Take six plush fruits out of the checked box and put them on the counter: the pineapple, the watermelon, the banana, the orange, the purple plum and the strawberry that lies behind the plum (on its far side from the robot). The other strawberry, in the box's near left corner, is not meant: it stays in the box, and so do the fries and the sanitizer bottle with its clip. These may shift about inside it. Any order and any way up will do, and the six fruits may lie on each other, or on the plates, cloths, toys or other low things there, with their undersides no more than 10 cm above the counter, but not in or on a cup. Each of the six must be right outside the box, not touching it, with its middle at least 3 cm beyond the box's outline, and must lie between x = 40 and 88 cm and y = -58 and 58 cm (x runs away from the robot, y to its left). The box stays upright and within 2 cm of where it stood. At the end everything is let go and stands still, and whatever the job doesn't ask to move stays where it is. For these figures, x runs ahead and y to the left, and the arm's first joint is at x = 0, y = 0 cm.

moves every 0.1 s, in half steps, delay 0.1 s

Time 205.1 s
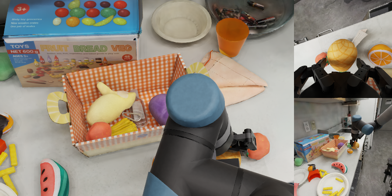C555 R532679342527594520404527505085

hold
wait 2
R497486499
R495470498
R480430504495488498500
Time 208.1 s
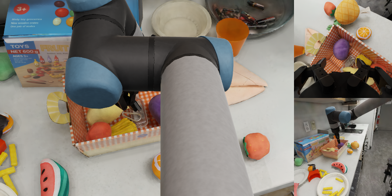C555 R499664369531595507437526427085

R530588504
R523570504
R517544502
R512532500
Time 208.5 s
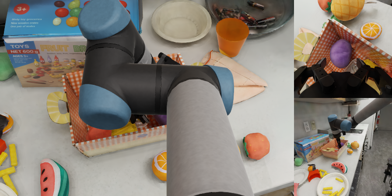C555 R503678370532594509436529429085

R508518498498500501483
R504514498498500501483
R504506498498500501460
R501502497498500501460
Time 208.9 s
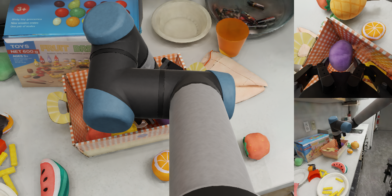C555 R504679370532594509436528429066

R501502497498500501460
R502504499500500500460
R502504499500500500460
R502504499500500500460
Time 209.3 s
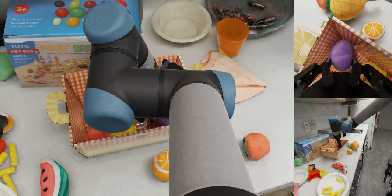C555 R504679370532594509436528429053

hold
hold
hold
hold
